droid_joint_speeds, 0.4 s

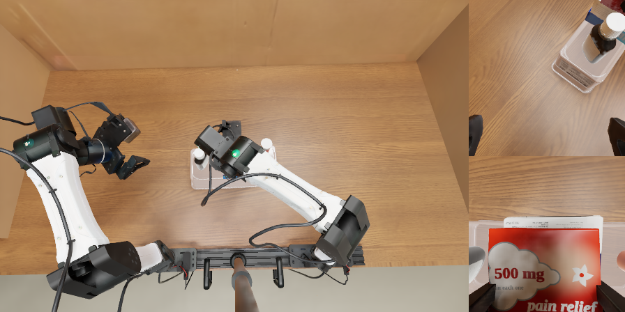R joints 50 105 93 -64 17 45, 302 28 183, 40 2 -92, 4 -100 -1, 62. L joints 27 88 92 -86 36 75, 295 286 275, 36 -48 -80, -79 -62 1, 95. Camera 52 27 912, 32 -1 -95, -3 -100 0

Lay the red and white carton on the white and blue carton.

[0.01, 0.00, 0.00, 0.00, 0.00, 0.02, 0.38, 0.00, 0.00, 0.00, 0.00, 0.00, 0.00, 0.00]
